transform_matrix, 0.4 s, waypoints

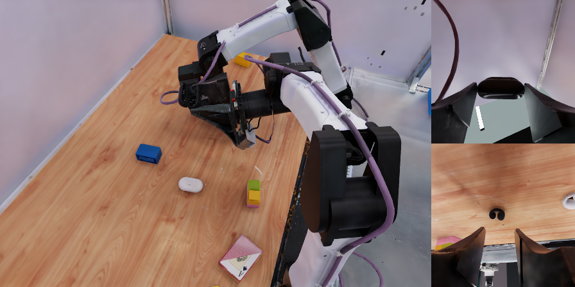R 292 -111 48, -17 1 -99, -21 -98 3, 46. L 316 61 292, 90 37 -24, -38 93 4, 68. Camera 128 441 700, 22 -57 -79, -93 -37 0
right matrix: 0.963 -0.207 -0.172 0.292 -0.210 -0.978 0.006 -0.111 -0.169 0.030 -0.985 0.048; gripper: 0.046
left matrix: -0.240 -0.376 0.895 0.316 -0.053 0.926 0.375 0.061 -0.969 0.043 -0.242 0.292; gripper: 0.068

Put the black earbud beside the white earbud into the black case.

right matrix: 0.940 -0.238 -0.243 0.287 -0.229 -0.971 0.064 -0.104 -0.252 -0.005 -0.968 0.043; gripper: 0.047
left matrix: -0.241 -0.376 0.895 0.316 -0.050 0.926 0.375 0.061 -0.969 0.045 -0.242 0.292; gripper: 0.053
